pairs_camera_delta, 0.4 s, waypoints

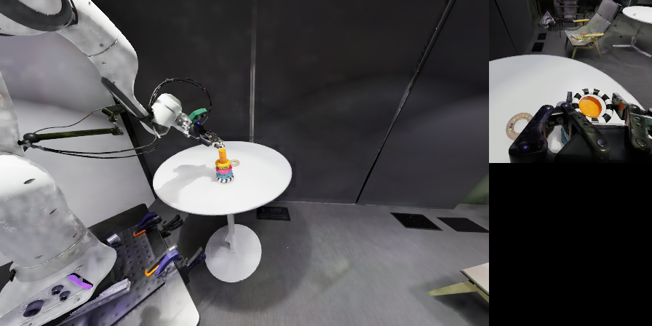R -128 -98 745, 86 49 14, -13 47 -87, 59. Camera 498, -1 -87 -49

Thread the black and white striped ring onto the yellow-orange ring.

position x=+10 y=+2 z=-5 rotation rx=+0.7 ry=-1.0 rz=-1.1 grip=-15
